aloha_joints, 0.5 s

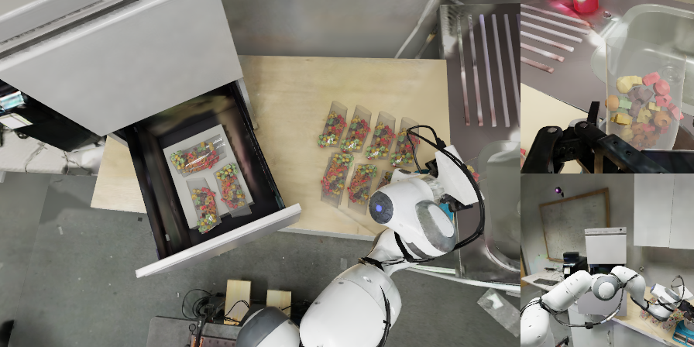R joints -37 58 -17 -66 -74 168 -81, 630 -668 133, 31 -80 -52, -94 -35 -1, 88. Camera 438 -208 952, 24 12 -96, 3 -99 -11
[-0.638, 1.009, -0.292, -1.150, -1.296, 2.928, -1.411, 1.00]

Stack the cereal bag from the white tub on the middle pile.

[-0.646, 1.050, -0.291, -1.097, -1.293, 2.938, -1.427, 1.00]
